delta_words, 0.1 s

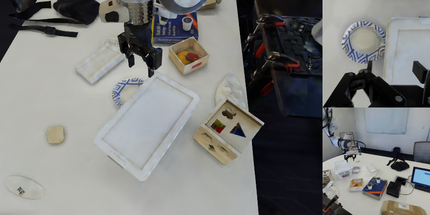R -68 454 368, -4 98 -17, 81 -7 -58, 75. Camera 647, -1 89 45, 100 1 0

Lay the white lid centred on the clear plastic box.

R right 12 up 8 tipnear 1 open 1
